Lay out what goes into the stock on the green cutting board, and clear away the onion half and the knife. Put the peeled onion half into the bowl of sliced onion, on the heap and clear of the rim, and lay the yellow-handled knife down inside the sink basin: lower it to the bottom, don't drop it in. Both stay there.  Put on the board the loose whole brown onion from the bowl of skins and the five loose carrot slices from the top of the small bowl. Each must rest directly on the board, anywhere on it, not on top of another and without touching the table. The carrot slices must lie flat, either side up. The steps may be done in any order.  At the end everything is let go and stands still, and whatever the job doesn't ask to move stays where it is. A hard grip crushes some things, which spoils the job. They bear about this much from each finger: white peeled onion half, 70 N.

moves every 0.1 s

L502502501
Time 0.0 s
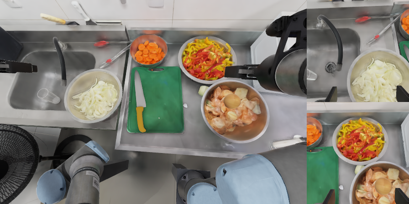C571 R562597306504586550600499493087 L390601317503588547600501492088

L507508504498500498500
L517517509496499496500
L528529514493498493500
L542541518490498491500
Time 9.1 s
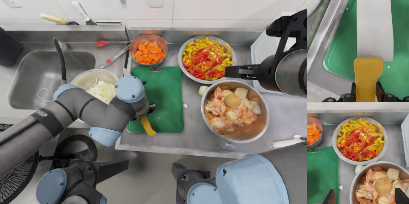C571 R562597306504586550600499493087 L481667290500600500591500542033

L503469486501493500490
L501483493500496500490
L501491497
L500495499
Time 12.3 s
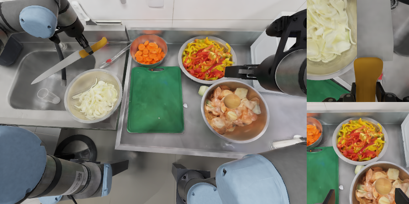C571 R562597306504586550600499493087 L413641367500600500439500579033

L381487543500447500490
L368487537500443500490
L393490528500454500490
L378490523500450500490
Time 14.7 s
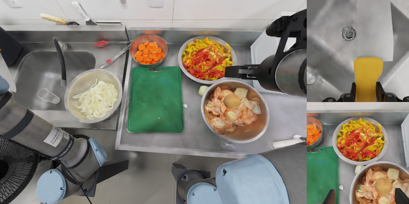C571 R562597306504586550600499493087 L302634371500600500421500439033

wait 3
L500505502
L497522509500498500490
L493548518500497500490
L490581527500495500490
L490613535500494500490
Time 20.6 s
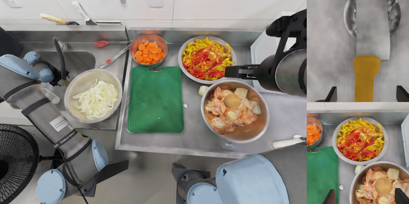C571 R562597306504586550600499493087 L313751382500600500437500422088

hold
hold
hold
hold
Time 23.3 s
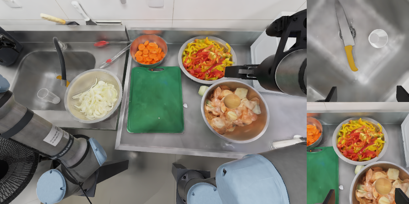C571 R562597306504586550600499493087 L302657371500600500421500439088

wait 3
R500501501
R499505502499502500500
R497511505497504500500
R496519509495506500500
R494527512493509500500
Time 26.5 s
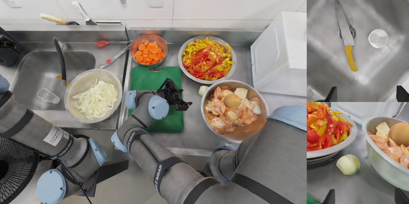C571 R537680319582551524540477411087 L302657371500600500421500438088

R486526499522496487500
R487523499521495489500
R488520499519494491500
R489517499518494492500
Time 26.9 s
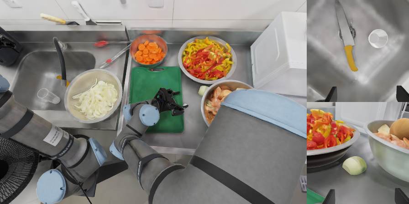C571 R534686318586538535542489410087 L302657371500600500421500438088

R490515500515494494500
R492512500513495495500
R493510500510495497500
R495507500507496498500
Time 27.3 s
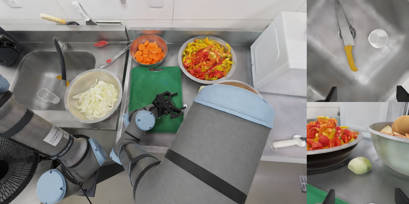C571 R532689318585530543546498411087 L302657371500600500421500438088

R497504500505498498500
R498502500503499499500
hold
hold
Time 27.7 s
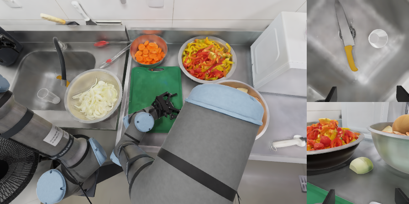C571 R531690318585528545547500412087 L302657371500600500421500438088

hold
hold
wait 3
R504503502
R513508509498501501500
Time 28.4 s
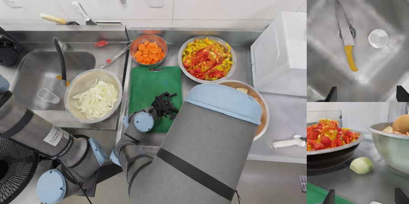C571 R531690318585527545547500412087 L302657371500600500421500438088

R526515519497502503500
R543521528497503504500
R559524535497504504500
R571523537498504504500
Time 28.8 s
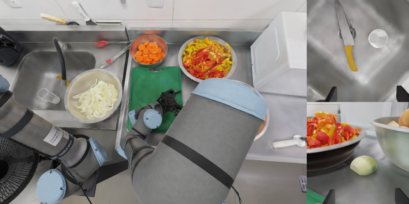C571 R539694325585531543545500411087 L302657371500600500421500438088

R576519534499505502500
R573514528500505501500
R560508520500504500500
R542505512
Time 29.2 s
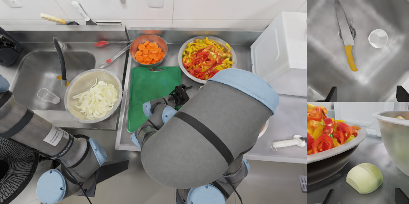C571 R554698332586533540542500409087 L302657371500600500421500438088

R526502506
R515501502
R508501500
R505501500
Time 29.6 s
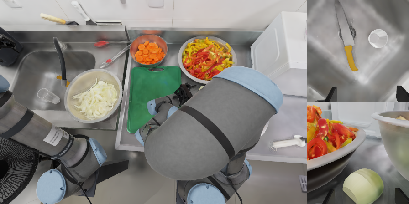C571 R560698334586532539541500409087 L302657371500600500421500438088

R503500499
R502500499
hold
hold
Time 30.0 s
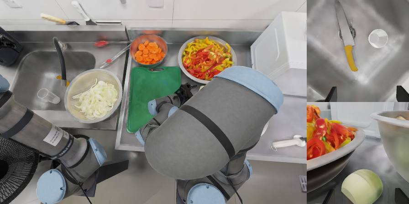C571 R561699334586532538541500409087 L302657371500600500421500438088

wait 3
R502501502
R505502502
R508503503
R509504503
R508504503
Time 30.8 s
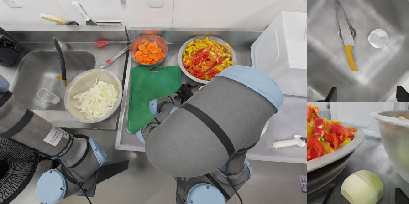C571 R562699334586532538541500409087 L302657371500600500421500438088

R508504503
R508503503
R507503503
R507503503
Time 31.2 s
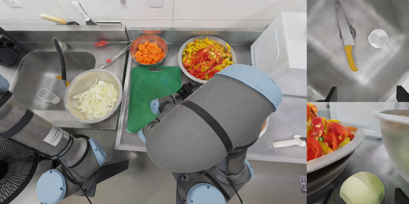C571 R564700335586532538541500409087 L302657371500600500421500438088

R507503502
R506503502
R505503502
R505502502
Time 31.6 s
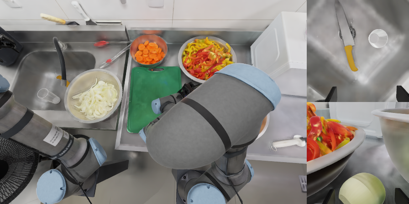C571 R566700335586532538541500409087 L302657371500600500421500438088

R504502502
R504502502
R504502501
R504502501
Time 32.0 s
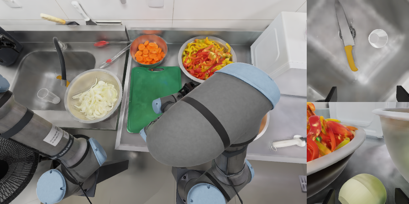C571 R566700336586532538541500409087 L302657371500600500421500438088

R504502501
R504502501
R504502501
R504502502
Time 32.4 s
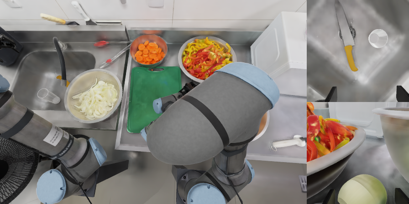C571 R567701336586532538541500409087 L302657371500600500421500438088

R504502502
R503502501
R503502501
R503502501
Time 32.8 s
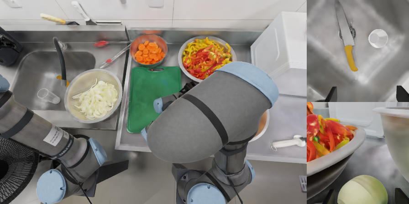C571 R568701336586532538541500409087 L302657371500600500421500438088

R502502501
R502501500
hold
hold
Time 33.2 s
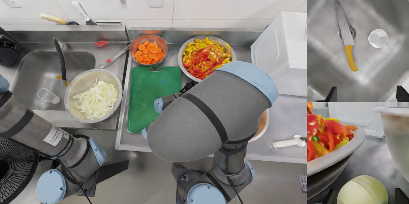C571 R568701337586532538541500409087 L302657371500600500421500438088

hold
R501501501
R502501501
R503501502
R502500502
R502500501500500500495
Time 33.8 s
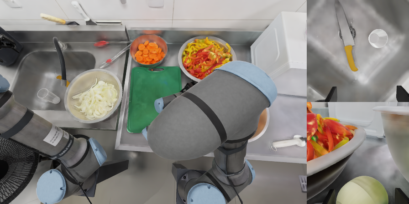C571 R569701337586532538541500409087 L302657371500600500421500438088

R501499501500500500495
R500499501500500500460
R500499500500500500460
R500500500500500500460
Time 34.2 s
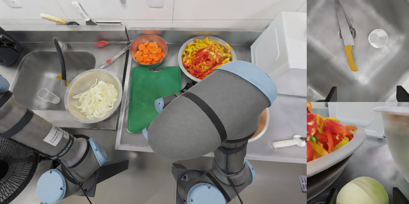C571 R569701337587532538541499409078 L302657371500600500421500438088

R500500500500500500460
R500500500500500501460
R500500500500500501460
R500500500500500501460
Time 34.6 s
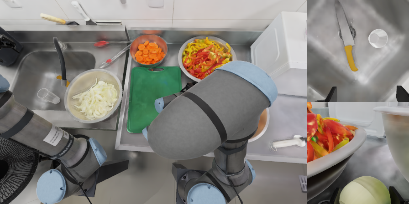C571 R569701337586533538541500409074 L302657371500600500421500438088

hold
hold
hold
hold
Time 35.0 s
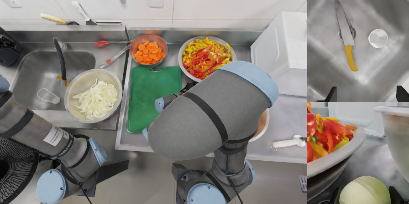C571 R569701337586533538541500409073 L302657371500600500421500438088

hold
R497499500
R490498500
R479495498
R466491497500499501490
R456486493
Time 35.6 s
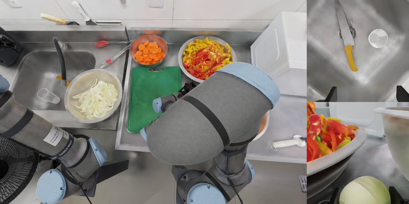C571 R565700336586533538541499409073 L302657371500600500421500438088

R448480489499499502490
R444474484
R443468479
R445464474500500500490
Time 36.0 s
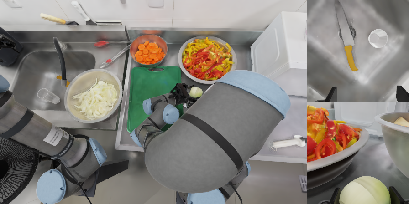C571 R553695333585535539541499409073 L302657371500600500421500438088

R450461472
R457461472502501498490
R466465475
R475472480
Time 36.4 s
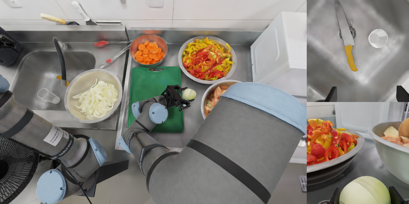C571 R542686326586534538541500409073 L302657371500600500421500438088

R484481487
R490488492
R495494496
R497497499
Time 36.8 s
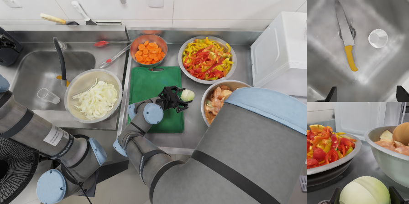C571 R540683323586533538540500409073 L302657371500600500421500438088

R498498500
R498499501
hold
hold
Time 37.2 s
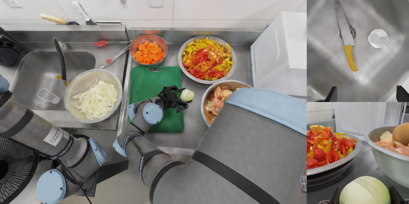C571 R539682323586533538541500409073 L302657371500600500421500438088

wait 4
R499501500
R494501502499498501490
R487501504497496502490
R477502507495493504490
R467501510493490505490
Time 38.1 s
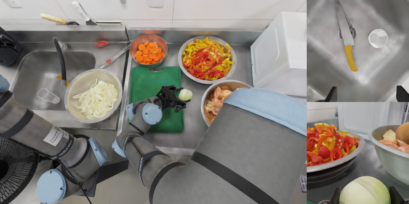C571 R536683325585535540543499410073 L302657371500600500421500438088

R457501512492487507490
R447499514490484508490
R437497515489480510490
R428493516489477510490
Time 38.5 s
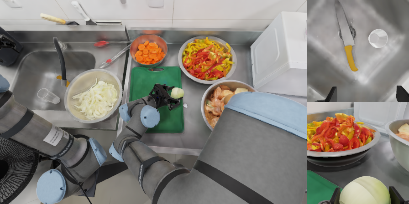C571 R526683327578542546552496415073 L302657371500600500421500438088

R420489516489474510490
R414484514489471510490
R410479512489468509490
R406474510490465509490
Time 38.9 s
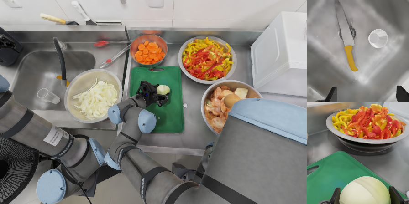C571 R507680331563553557570493429073 L302657371500600500421500438088

R404468507492464508490
R404463503494463507490
R406458499496462506490
R409454495498462505490
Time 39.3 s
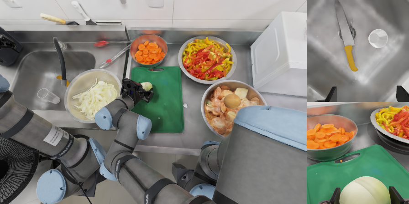C571 R483673333540561569589495454073 L302657371500600500421500438088

R414451492500463504490
R420450489502465504490
R428450487503468503490
R436452486504471502490
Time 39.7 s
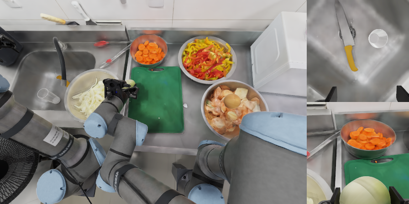C571 R461660330512562578599498486073 L302657371500600500421500438088

R445455486505474502490
R455460487505478501490
R464466489504482501490
R475475491503487501490
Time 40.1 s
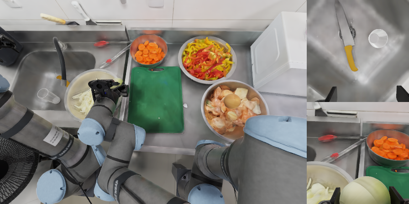C571 R449650327496559581600499505073 L302657371500600500421500438088

R484484494502492501490
R491490496502495501490
R495494498
R498497499
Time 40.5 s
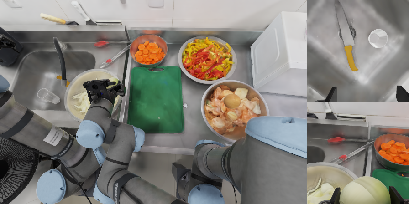C571 R446647326492557581599500510073 L302657371500600500421500438088

hold
hold
hold
hold
